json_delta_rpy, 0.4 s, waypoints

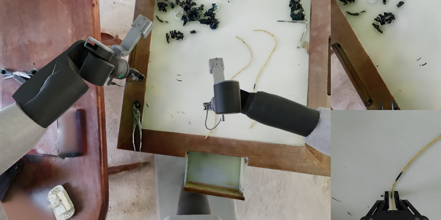R 375 -112 22, 1 0 -100, -6 -100 0, 10. L 511 151 107, 17 -8 -98, -64 -77 -5, 20. Camera 299 -23 723, 12 14 -98, -8 -99 -15

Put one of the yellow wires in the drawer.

{"right": {"position": {"x": -0.6, "y": 0.0, "z": -3.8}, "grip": 0.00}, "left": {"position": {"x": 0.0, "y": 0.1, "z": -0.1}, "rotation": {"roll": 0.1, "pitch": 0.0, "yaw": 0.0}, "grip": 0.27}}
